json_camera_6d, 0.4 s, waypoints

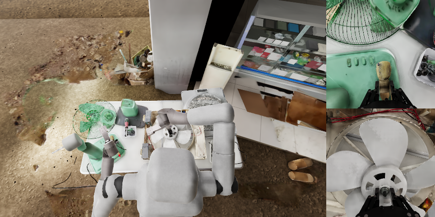R 51 160 1080, 16 40 90, -28 -86 43, 23. L -381 258 1152, -24 5 97, 87 -44 23, 23. Camera 1195, 0 -46 -89
{"right": {"position": [0.051, 0.160, 1.080], "rotation": [-0.947, 0.320, 0.028, -0.277, -0.858, 0.433], "gripper": 0.023}, "left": {"position": [-0.381, 0.258, 1.152], "rotation": [-0.440, -0.896, -0.065, 0.867, -0.442, 0.231], "gripper": 0.023}}

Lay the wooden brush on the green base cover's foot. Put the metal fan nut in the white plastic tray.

{"right": {"position": [0.051, 0.159, 1.080], "rotation": [-0.825, 0.557, -0.096, -0.541, -0.728, 0.421], "gripper": 0.000}, "left": {"position": [-0.393, 0.257, 1.159], "rotation": [-0.439, -0.896, -0.068, 0.865, -0.442, 0.239], "gripper": 0.044}}
